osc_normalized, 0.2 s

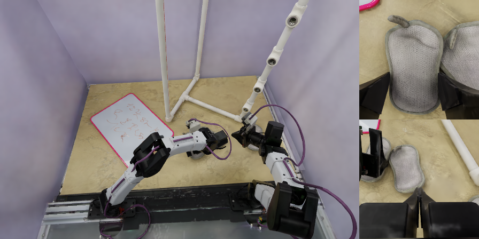R 277 -258 120, 70 62 -36, 66 -75 -2, 0. L 275 -72 23, 61 28 -74, 41 -91 0, 77. Camera -158 10 915, 56 -2 -83, -5 -100 -2

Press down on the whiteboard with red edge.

[0.000, 0.000, 0.000, 0.000, 0.000, 0.000, 1.00, -0.001, 0.001, 0.089, -0.004, -0.002, 0.000, 0.19]
